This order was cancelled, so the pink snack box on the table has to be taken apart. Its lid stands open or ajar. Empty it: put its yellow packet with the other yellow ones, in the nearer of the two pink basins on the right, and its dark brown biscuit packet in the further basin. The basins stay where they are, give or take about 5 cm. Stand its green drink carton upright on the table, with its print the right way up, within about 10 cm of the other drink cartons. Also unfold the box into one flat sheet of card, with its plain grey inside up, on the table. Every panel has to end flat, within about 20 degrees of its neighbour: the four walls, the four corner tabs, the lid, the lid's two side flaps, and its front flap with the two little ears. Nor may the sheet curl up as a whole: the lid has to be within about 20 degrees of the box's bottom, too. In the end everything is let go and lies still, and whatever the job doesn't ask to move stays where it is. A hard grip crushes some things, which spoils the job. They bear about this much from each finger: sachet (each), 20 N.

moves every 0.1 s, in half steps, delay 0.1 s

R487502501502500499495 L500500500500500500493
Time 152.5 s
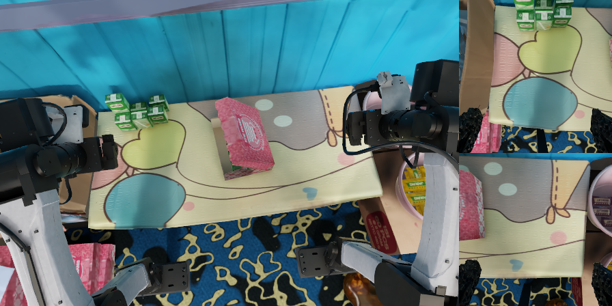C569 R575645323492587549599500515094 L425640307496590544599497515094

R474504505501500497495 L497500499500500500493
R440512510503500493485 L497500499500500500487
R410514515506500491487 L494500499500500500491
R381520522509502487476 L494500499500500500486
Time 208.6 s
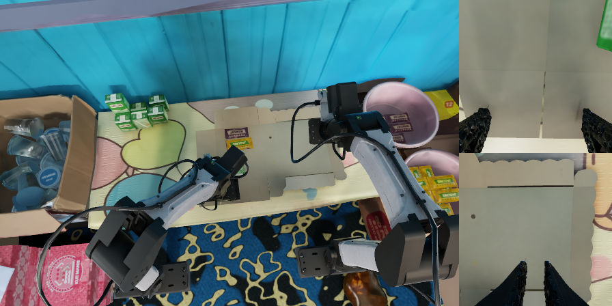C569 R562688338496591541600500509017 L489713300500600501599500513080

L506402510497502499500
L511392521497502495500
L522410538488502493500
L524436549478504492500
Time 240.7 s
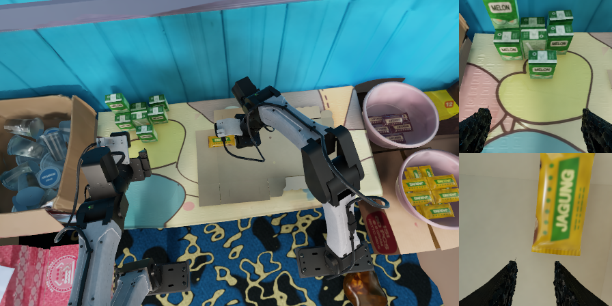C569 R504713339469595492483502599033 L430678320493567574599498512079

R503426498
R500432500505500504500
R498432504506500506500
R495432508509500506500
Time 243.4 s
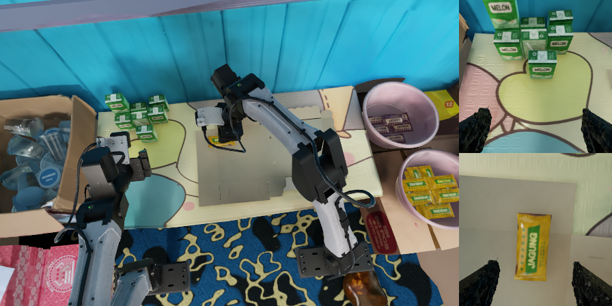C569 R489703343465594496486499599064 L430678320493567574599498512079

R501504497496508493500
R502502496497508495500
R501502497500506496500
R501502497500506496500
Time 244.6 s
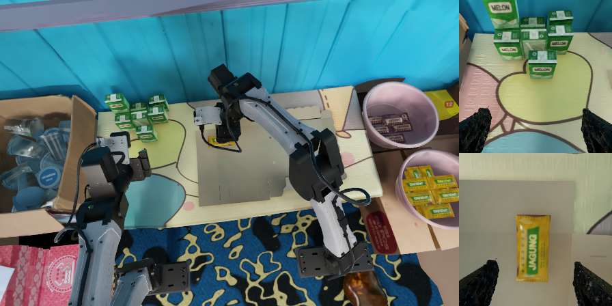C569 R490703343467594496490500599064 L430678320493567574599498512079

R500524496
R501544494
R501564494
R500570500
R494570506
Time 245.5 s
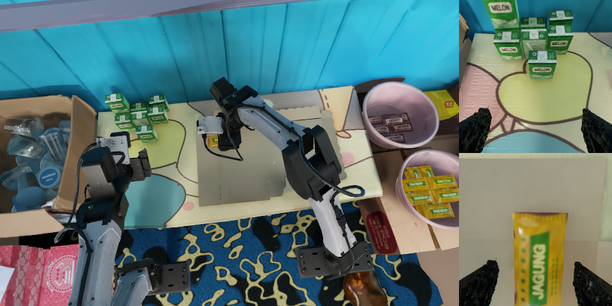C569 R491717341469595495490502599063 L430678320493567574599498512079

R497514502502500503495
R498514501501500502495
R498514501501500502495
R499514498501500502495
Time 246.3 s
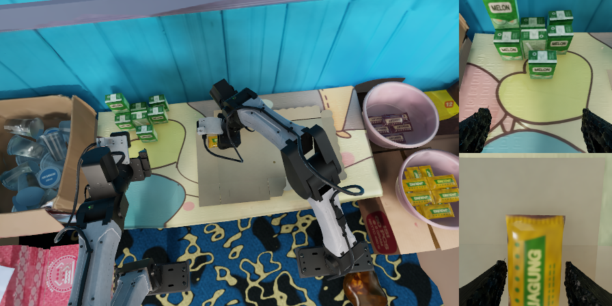C569 R490718342468595496490501599049 L430678320493567574599498512079

R501504497500498500495
R501504497500498500495
R502504499500500500495
R502504499500500500495
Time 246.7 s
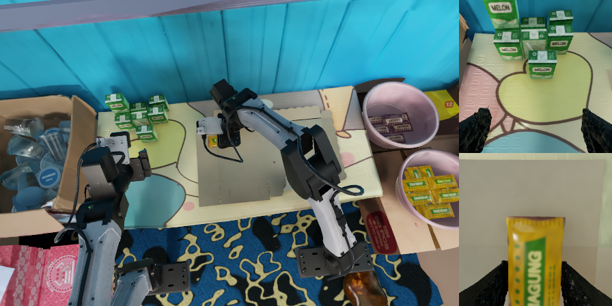C569 R490718342467594496490501599042 L430678320493567574599498512079

R503504498500500500495
R504504500499500498495
R504504500499500498495
R504504500499500498495
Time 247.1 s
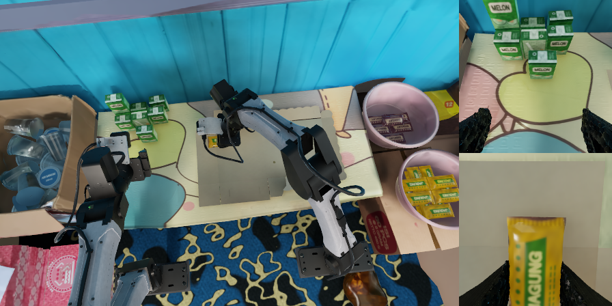C569 R490718342467594496490501599038 L430678320493567574599498512079

R504504500499500498495
R504504500
R504504500499500498508
R504504500
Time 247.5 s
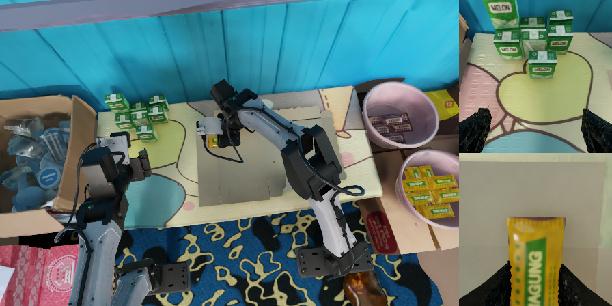C569 R490718342467594496490501599036 L430678320493567574599498512079

R504486500
R503470501
R503438501
R502406503
R499398506
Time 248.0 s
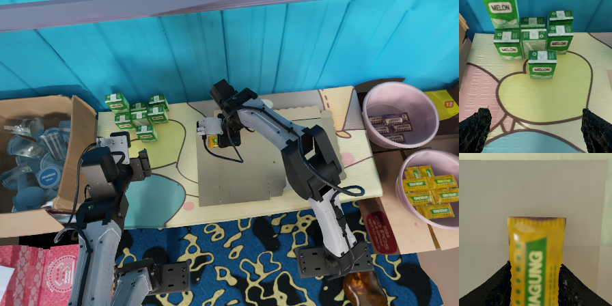C569 R490716342468595495490502599036 L430678320493567574599498512079

R498406504
R505432497
R506448494
R503452498
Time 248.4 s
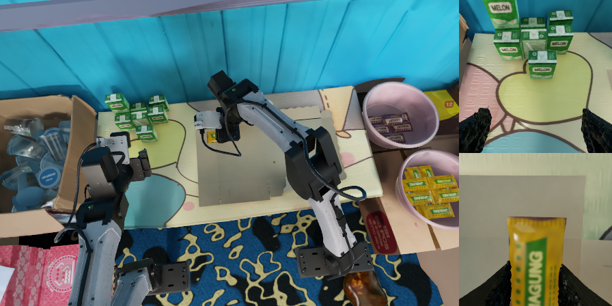C569 R490710342469595494490503599036 L430678320493567574599498512079

R499450503505500504500
R497450507505500504500
R497450507506500506500
R497454507506500506500
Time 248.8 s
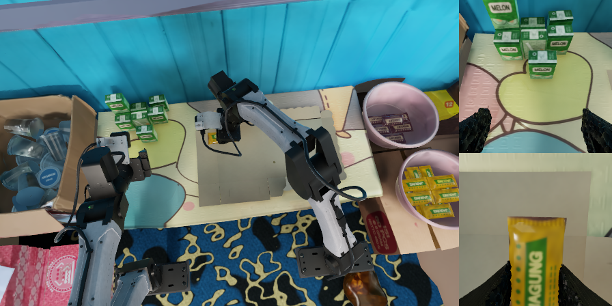C569 R490708342469595494490503599036 L430678320493567574599498512079

R498464504505498504500
R498468501505498504500
R496470505505500504500
R497480502
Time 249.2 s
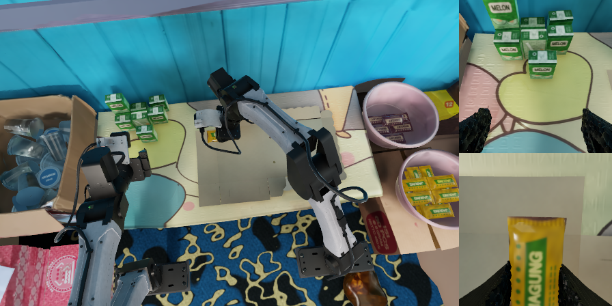C569 R490705342468595495490502599036 L430678320493567574599498512079

R497492502
hold
R500506500
R500506500
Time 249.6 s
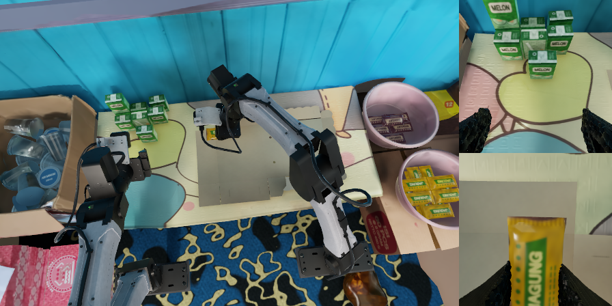C569 R490703342467594496490501599036 L430678320493567574599498512079

R500506500
R500506500
R500506500
R500506500
R500506500
R500506500
R500504500
R515504497500502500500
R529502493500506500500
R567496483500514500500
R598484482504524502500
R631470485508534505500
R646464487509542506500
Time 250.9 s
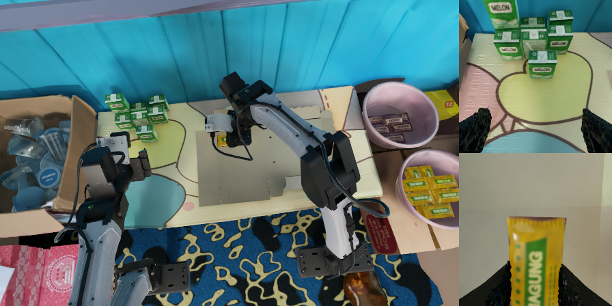C569 R504704335470595494498505600036 L430678320493567574599498512079

R654470484510544505500
R656478480508544505500
R656484476506542501500
R655486474506542501500
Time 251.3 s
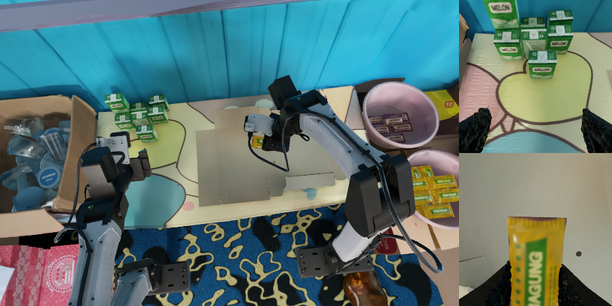C569 R531698331468595505522503597036 L430678320493567574599498512079

R657486471504540500500
R658488465503538501500
R659488462502536499500
R658492453498534501500
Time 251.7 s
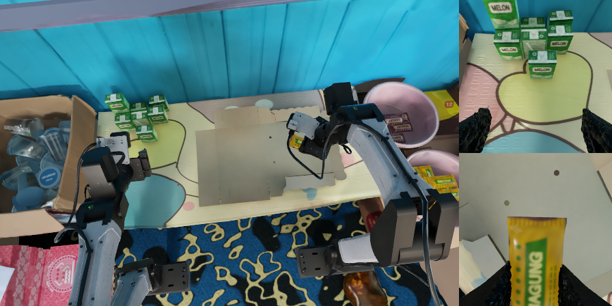C569 R563693328472594519550497586036 L430678320493567574599498512079

R654496444494532502500
R651498439493530504500
R645502438493528504500
R641502438495526508500
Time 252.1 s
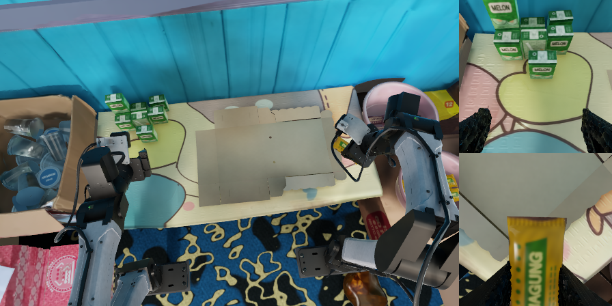C569 R589692322479595524568497573036 L430678320493567574599498512079

R639502446497524509500
R640500455498524508500
R644506465499526510500
R641510464499526510500
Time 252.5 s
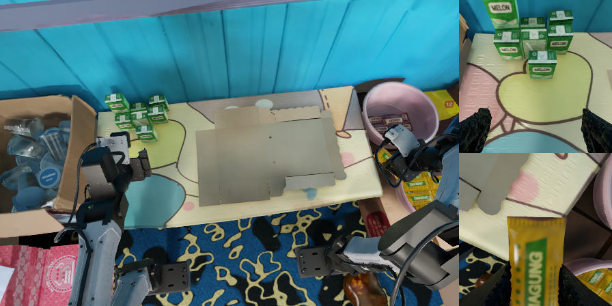C569 R620691312486595528583497555036 L430678320493567574599498512079

R641510464500528512500
R642510466502530511500
R628516470502528511500
R613524473502526511500
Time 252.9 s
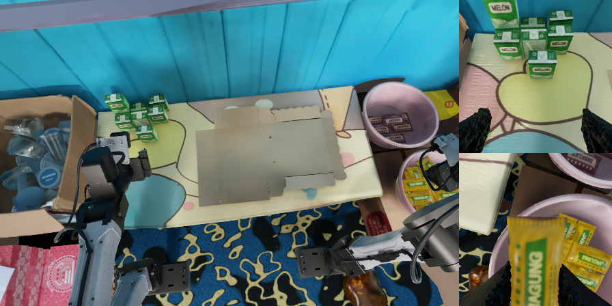C569 R643691307492595530592496539036 L430678320493567574599498512079

R577548484501518513500
R553568490501512513500
R527592497503506512500
R519606507504502507500
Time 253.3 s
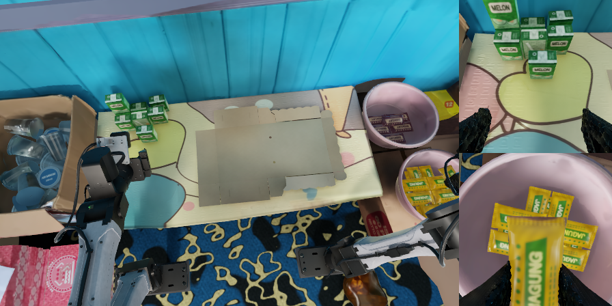C569 R655699303492595529595499531036 L430678320493567574599498512079

R510604508506500506500
R503600508504500507500
R504580509506500506500
R503568508506500506500
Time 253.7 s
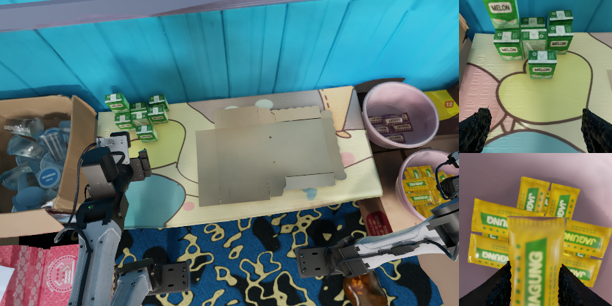C569 R656709303492595529595499530036 L430678320493567574599498512079

R497550507506500506500
R493542504505500508500
R489536502504500509522
R488534503504500509522
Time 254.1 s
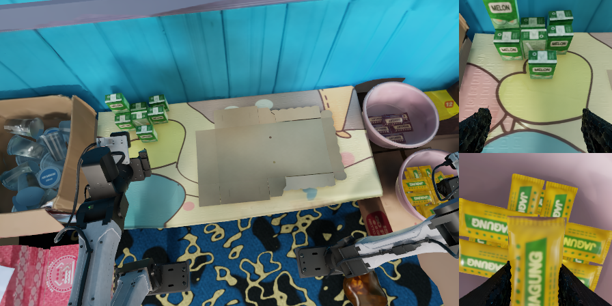C569 R658712304494595530595497530045 L430678320493567574599498512079

R487534501504500509512
R486534500503500512500
R487528499502500511500
R493518500502500506500
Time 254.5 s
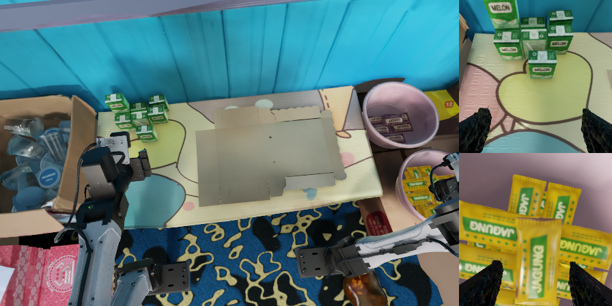C569 R656715304490595531595500530057 L430678320493567574599498512079

R496506500
hold
hold
hold
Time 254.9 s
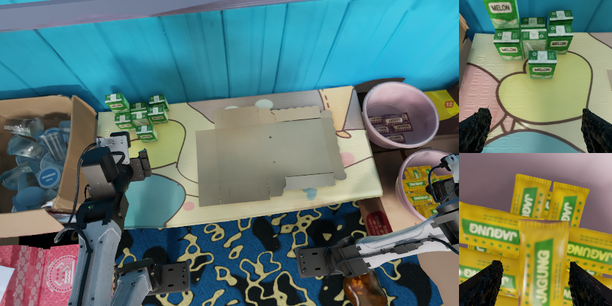C569 R656716304489594532595500530057 L430678320493567574599498512079

hold
R497484499
R497470499
R494428499
R492388498
R479360509503498498500
R462346515508496497500
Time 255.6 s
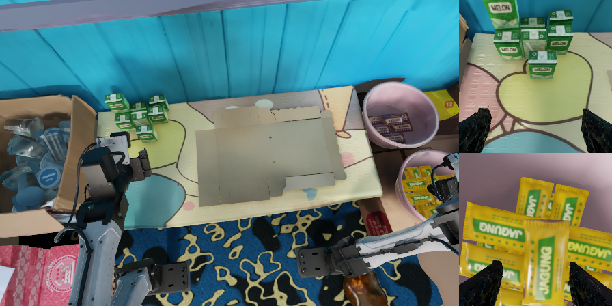C569 R656709304488594532595502530057 L430678320493567574599498512079

R417368530511492502511
R383392544517490508511
R347418565522486512516
R327436571525488517511
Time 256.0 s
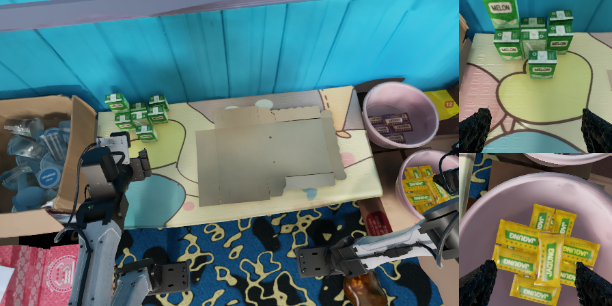C569 R644693310487591538593498537072 L430678320493567574599498512079

R332444572525490517515
R350444573528494513509
R381448567527498509510
R403452560525500505506
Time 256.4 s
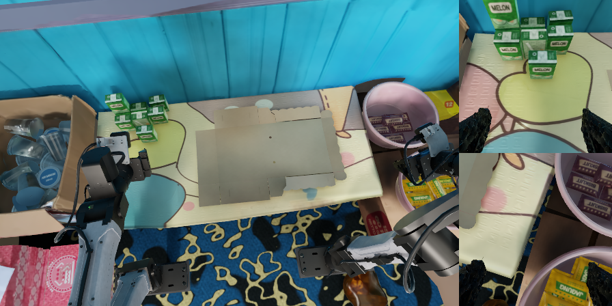C569 R617689320474586545589503545088 L430678320493567574599498512079

R437458546521504503505
R457464537517504501500
R480470525514506500500
R489472516511506498500
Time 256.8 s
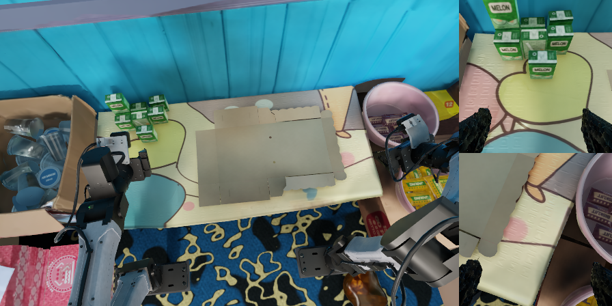C569 R608686325471582549589503546092 L430678320493567574599498512079

R495474510511504498500
R495474510509502496500
R494474509509502496500
R495474508507502496500
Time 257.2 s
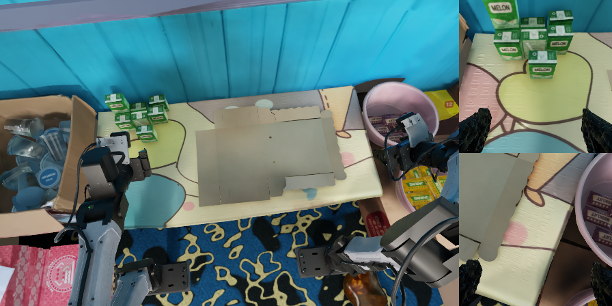C569 R608685326472582551589503545092 L430678320493567574599498512079

R494478506507502496500
R496486505
R500494504
hold
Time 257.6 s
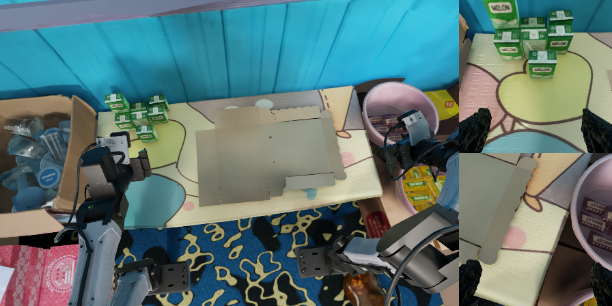C569 R607683327474581553590500544092 L430678320493567574599498512079

hold
hold
hold
hold
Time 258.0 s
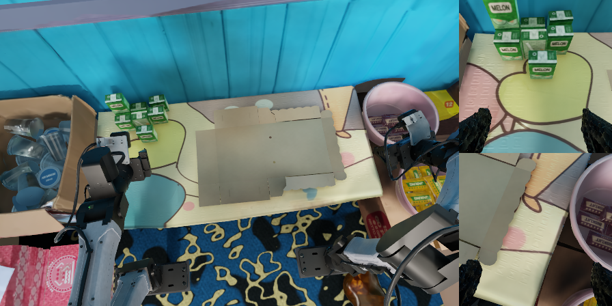C569 R608683327474581553590500544092 L430678320493567574599498512079

hold
hold
hold
hold
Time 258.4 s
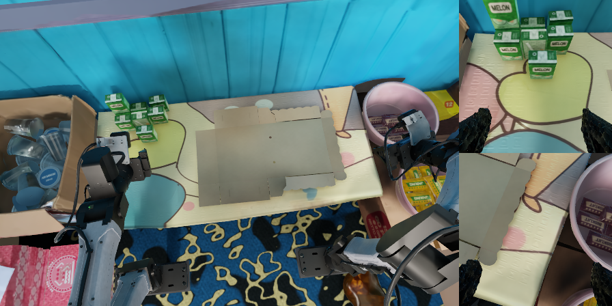C569 R608683327474581553590500544092 L430678320493567574599498512079

hold
hold
hold
hold
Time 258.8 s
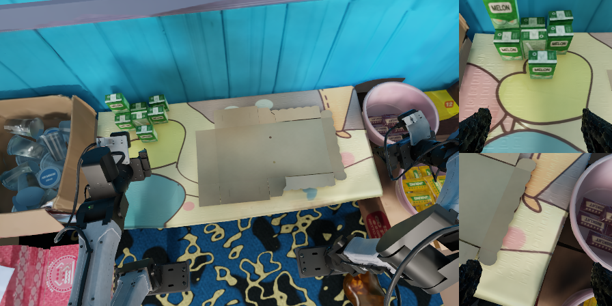C569 R608683327474581553590500544092 L430678320493567574599498512079

done
